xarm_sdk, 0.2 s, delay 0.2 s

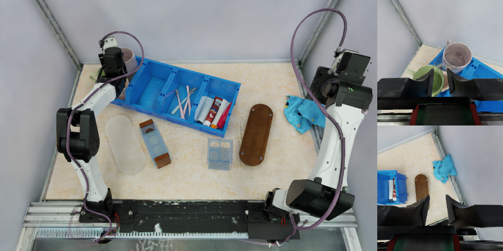R 309 -431 315, 67 -27 -69, -38 -92 0, 47. L 572 316 193, 87 38 -32, 38 -92 -7, 36. Camera -159 -26 964, 49 2 -87, 0 -100 -3
right.set_servo_cartesian([309.0, -431.0, 315.4, -179.8, -46.1, -22.5])
right.set_gripper_position(466)
left.set_servo_cartesian([571.8, 316.3, 192.7, -167.5, -71.0, 10.5])
left.set_gripper_position(360)

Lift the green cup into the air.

right.set_servo_cartesian([308.9, -431.1, 315.6, -179.8, -46.1, -22.6])
right.set_gripper_position(457)
left.set_servo_cartesian([573.2, 312.6, 179.8, -167.7, -70.4, 9.3])
left.set_gripper_position(289)
